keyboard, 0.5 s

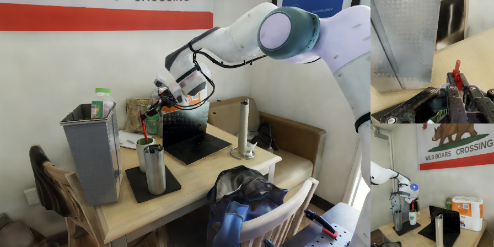R -195 300 892, -83 56 -1, -2 0 100, 9. Camera 586, -1 36 93, 100 3 0

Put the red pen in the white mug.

> d1 f54 x9
